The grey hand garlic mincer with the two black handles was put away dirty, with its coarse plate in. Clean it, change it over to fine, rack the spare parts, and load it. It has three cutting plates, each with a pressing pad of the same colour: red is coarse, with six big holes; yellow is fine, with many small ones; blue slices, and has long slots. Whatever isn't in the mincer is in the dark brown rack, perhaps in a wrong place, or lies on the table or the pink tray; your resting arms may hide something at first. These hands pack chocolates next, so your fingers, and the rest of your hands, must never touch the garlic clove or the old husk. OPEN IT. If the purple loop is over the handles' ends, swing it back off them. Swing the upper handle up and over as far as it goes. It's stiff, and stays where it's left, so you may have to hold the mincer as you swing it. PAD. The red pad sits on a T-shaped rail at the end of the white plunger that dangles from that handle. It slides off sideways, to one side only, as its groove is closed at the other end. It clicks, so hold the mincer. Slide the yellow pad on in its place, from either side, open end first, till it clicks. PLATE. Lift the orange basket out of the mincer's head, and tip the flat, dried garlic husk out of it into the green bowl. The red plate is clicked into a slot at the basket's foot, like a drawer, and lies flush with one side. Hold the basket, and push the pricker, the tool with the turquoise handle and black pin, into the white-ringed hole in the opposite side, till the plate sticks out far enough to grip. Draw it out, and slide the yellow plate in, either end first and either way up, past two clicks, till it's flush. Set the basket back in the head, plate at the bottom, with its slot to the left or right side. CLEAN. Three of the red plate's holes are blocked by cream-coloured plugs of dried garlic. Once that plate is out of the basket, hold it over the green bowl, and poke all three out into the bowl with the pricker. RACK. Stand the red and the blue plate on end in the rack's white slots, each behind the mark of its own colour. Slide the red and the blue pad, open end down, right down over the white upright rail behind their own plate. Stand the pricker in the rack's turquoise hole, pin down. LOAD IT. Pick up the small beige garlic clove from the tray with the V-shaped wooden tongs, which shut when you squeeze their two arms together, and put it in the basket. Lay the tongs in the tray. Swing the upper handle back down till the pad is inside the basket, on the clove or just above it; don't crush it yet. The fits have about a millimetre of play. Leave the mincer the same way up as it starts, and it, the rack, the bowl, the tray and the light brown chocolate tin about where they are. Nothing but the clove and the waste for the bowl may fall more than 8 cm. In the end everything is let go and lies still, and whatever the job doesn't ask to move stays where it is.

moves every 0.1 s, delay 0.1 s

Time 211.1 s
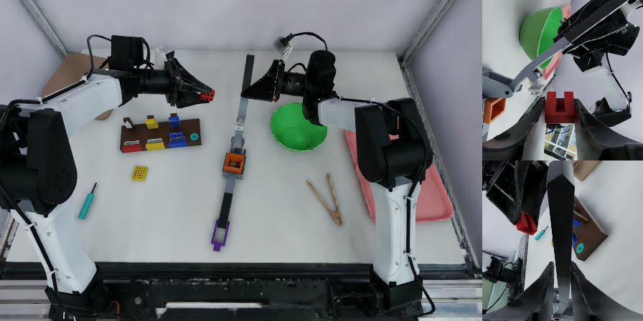C564 R501645370402501518512579560012 L481639362589536528530408524027

L473500523507492517490
L459505531508488527490
L445506529508488536490
L437511521505490542490
L432518504499494544490
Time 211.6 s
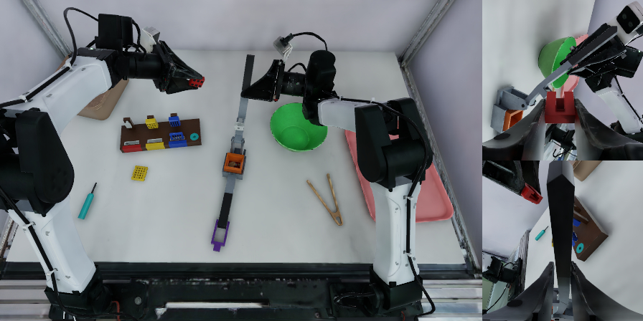C564 R501645370402501518512579560012 L472636372575551542548414519027

L430521491494498545490
L427524478489503545490
L424524469485505545490
L419528462481508548490
L415531457479508549490
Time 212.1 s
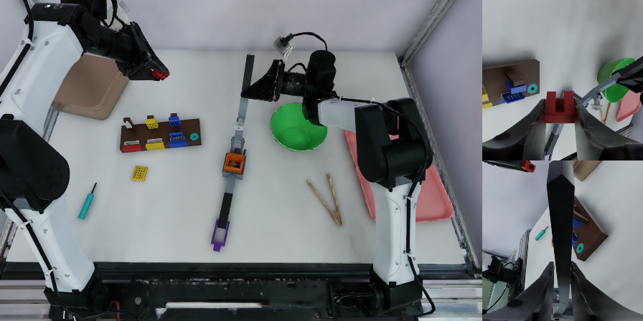C564 R501645370402501518512579560012 L450632371540578547582447519027

L422537458479508545490
L430541461480508539490
L448546471484507529490
L461549478487505521490
L474543487492504513490
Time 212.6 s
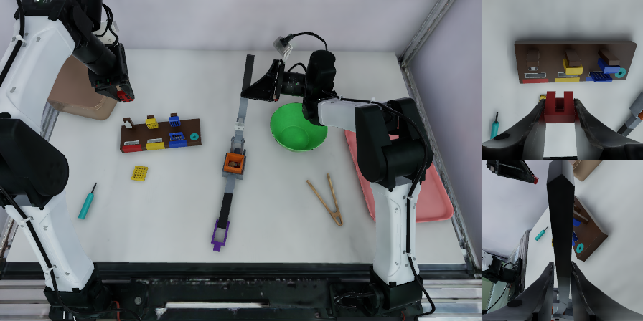C564 R501645370402501518512579560012 L429643360504595529598491517027

L482532498499502508490
L487522504503502504490
L489518505504501503490
L490510505503501502490
L490504504502501502490
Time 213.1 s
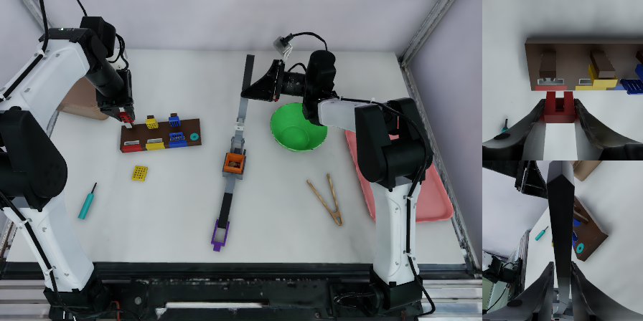C564 R501645370402501518512579560012 L426657357498597524599498515027

L490499503
L490499500
L490500498
L490500498
L491500498
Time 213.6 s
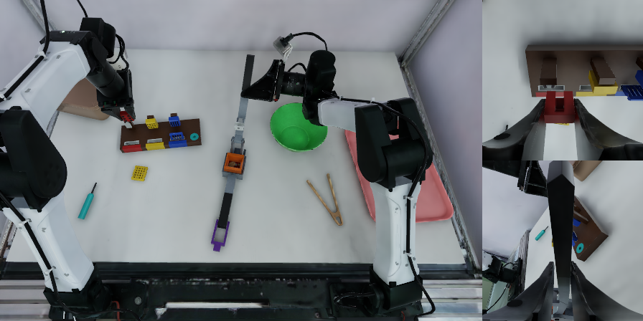C564 R501645370402501518512579560012 L425657358498596526599498515027

L494500498
L498500498
L501500498
L501500498
L501500498
